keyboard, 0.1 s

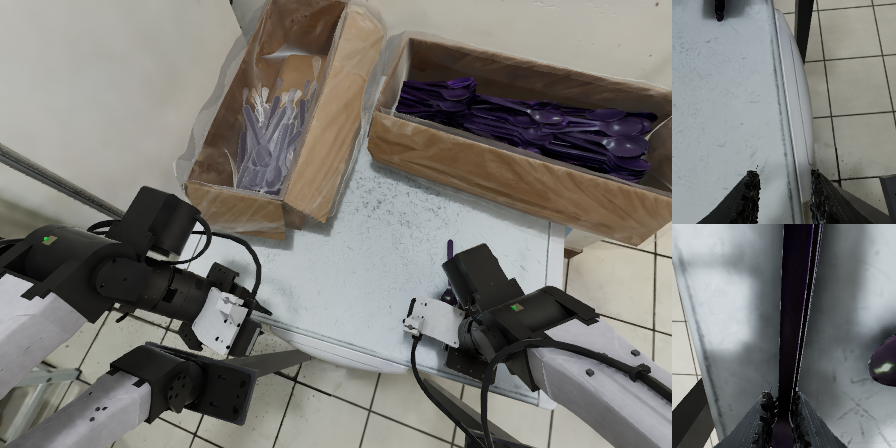R 136 573 -6, -9 99 -8, 35 11 93, 12. L -162 459 25, 58 78 -22, -40 4 -92, 27. Camera 613, -10 93 34, 99 11 0

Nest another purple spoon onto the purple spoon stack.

R> z15 L> x1
